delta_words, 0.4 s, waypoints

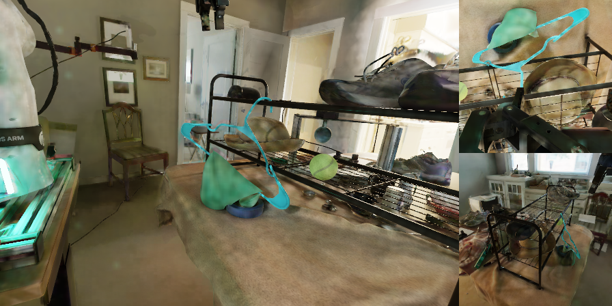R -53 -167 644, 13 96 25, -44 -17 88, 89. Camera 316, 1 23 97, 100 -7 0

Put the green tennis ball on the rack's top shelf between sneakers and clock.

R right 93 down 120 near 107 tipaway 6 ccw 1 tipright 23
